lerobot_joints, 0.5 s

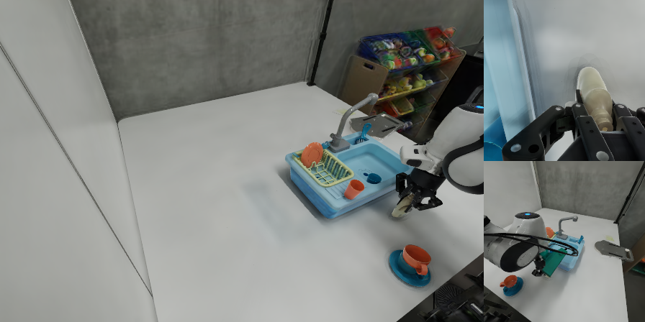R joints -25 37 3 -135 -18 172 -86, 451 -145 52, 0 0 -100, -99 12 0, 26. Camera 285 537 640, 66 -36 -66, -47 -88 2
{"j1.pos": -24.5, "j2.pos": 36.8, "j3.pos": 3.1, "j4.pos": -135.3, "j5.pos": -18.4, "j6.pos": 171.7, "j7.pos": -85.7, "grip.pos": 30}

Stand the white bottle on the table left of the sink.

{"j1.pos": -11.8, "j2.pos": 20.6, "j3.pos": 11.4, "j4.pos": -144.7, "j5.pos": -16.4, "j6.pos": 163.8, "j7.pos": -71.7, "grip.pos": 0}
